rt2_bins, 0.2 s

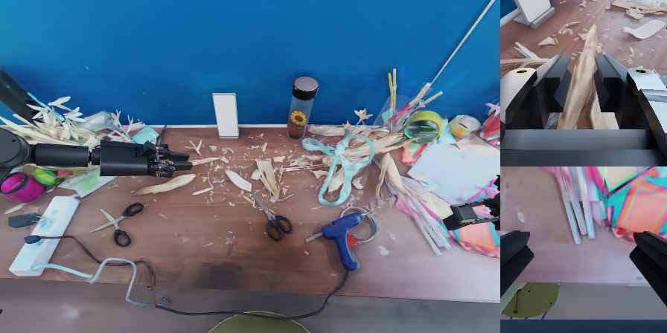R 401 -414 105, 1 0 -100, 4 -100 0, 78. L 584 228 50, 35 -75 -56, -89 -45 4, 22. Camera 244 6 541, 55 6 -83, 5 -100 -4

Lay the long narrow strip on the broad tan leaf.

0 128 128 128 128 128 128 0 118 158 131 128 121 126 195
